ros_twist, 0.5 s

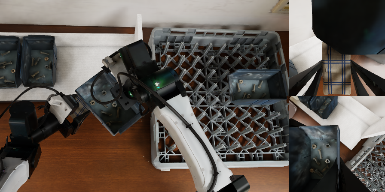R 413 -11 238, 27 31 -91, 64 -77 -7, 3. L 394 107 159, 60 -71 -37, -76 -65 1, 61. Camera 150 9 953, 32 -11 -94, -4 -99 10

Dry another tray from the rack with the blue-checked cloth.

right_twist: {linear: {x: 0.000, y: 0.001, z: 0.001}, angular: {x: 0.00, y: 0.00, z: 0.00}}
right_gripper: {position: 0.000}
left_twist: {linear: {x: -0.102, y: -0.083, z: -0.003}, angular: {x: 0.00, y: 0.01, z: 0.00}}
left_gripper: {position: 0.046}
